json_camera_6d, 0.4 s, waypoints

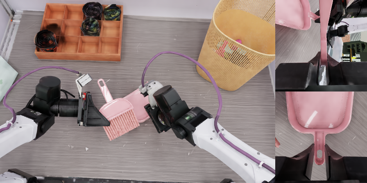R 70 98 817, -34 -4 94, 81 -53 26, 25. L -99 92 748, 96 6 26, 26 4 -97, 9. Camera 863, 2 -40 -92
{"right": {"position": [0.070, 0.098, 0.817], "rotation": [-0.489, -0.846, -0.213, 0.805, -0.531, 0.263], "gripper": 0.025}, "left": {"position": [-0.099, 0.092, 0.748], "rotation": [0.071, -0.997, -0.019, 0.260, 0.037, -0.965], "gripper": 0.009}}

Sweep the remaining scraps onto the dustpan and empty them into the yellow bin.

{"right": {"position": [0.071, 0.111, 0.841], "rotation": [-0.523, -0.832, -0.186, 0.795, -0.555, 0.246], "gripper": 0.000}, "left": {"position": [-0.099, 0.093, 0.748], "rotation": [0.071, -0.997, -0.019, 0.260, 0.037, -0.965], "gripper": 0.000}}
